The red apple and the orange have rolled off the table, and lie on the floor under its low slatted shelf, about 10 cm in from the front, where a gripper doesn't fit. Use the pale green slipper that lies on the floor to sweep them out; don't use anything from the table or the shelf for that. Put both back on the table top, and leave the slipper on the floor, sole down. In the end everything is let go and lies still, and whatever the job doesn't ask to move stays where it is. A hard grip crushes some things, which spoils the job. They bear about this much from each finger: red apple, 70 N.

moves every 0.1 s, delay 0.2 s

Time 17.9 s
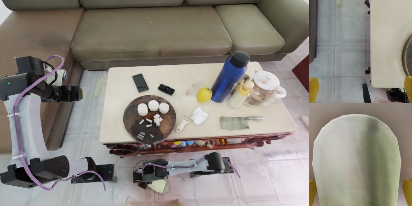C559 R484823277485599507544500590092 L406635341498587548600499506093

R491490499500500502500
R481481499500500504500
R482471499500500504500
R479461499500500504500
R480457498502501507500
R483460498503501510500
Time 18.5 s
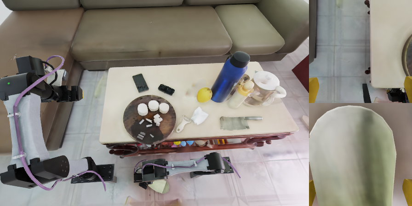C559 R486823277486599507544499590092 L406635341498587548600499506093

R503473489505501511500
R521485482506502511500
R531482473510502516500
R530472470514502522500
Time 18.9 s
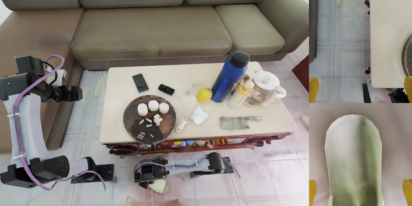C559 R488813277483598509544499590092 L406635341498587548600499506093

R525467468513502528500
R521467466511503532500
R518477469506504531500
R524488474502504527500
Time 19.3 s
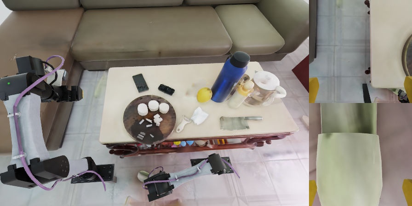C559 R509810268473594520538491592092 L406635341498587548600499506093

R531498489501505519500
R537502501502505513500
R528500508502505510500
R519498508501505508500
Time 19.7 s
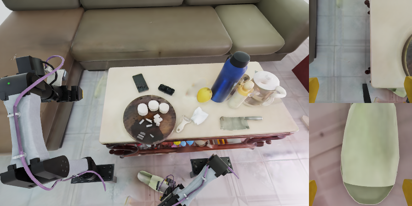C559 R518808258453586520534497594092 L406635341498587548600499506093

R510496509501505506500
R505495509502504505500
R504495509502503504500
R505496509503502503500
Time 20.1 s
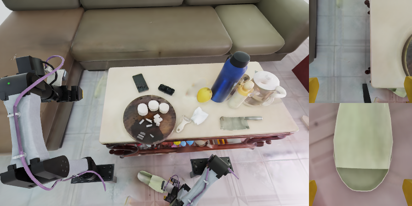C559 R524809258449584520536499593092 L406635341498587548600499506093

R506496509503502502500
R507497510503502502500
R506497509503501501500
R504498506
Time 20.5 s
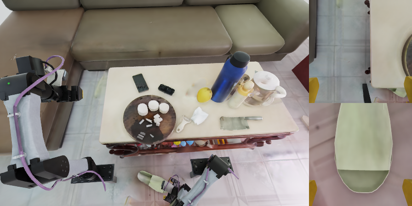C559 R523808258448583520537501593092 L406635341498587548600499506093

R501498502
hold
hold
hold
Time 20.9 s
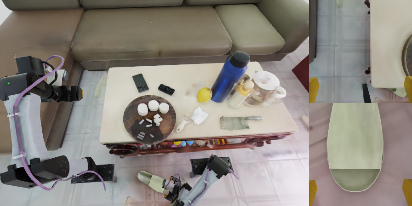C559 R525808261447582523538499592092 L406635341498587548600499506093

hold
R500502498
R501505497
R502513494500501499500
R503521492
R497531494
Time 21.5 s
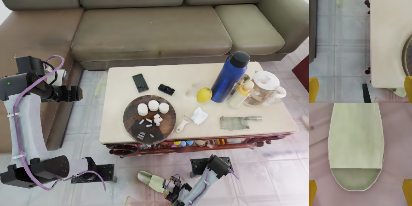C559 R525808260447581523538499592092 L406635341498587548600499506093

R495536500502502499500
R492533509503502498500
R489527515504501497500
R490517516504501496500
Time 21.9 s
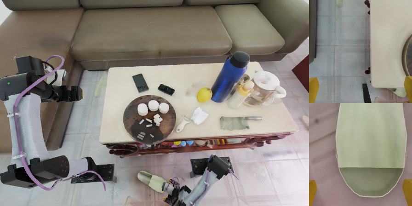C559 R523816256444581520538504592092 L406635341498587548600499506093

R490512509503499496500
R495507502502497496500
R497506499501496496500
R499506499501497496500
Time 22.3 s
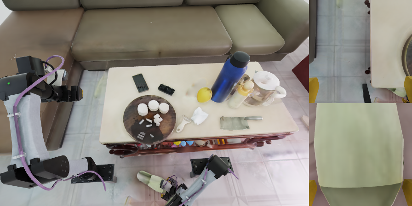C559 R520821261445580524542502591092 L406635341498587548600499506093

R500506499501498496500
R501507499500498496500
R500506499500498496500
R500506499500498496500
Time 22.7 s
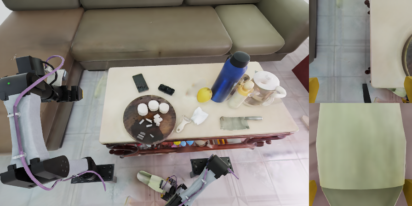C559 R519821260445580524541501591092 L406635341498587548600499506093

R501504499500499497500
R501503499
hold
hold
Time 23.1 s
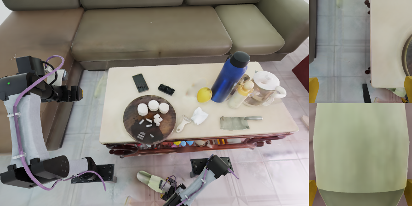C559 R519822260446581523539500592092 L406635341498587548600499506093

hold
hold
hold
R500499500500500500460
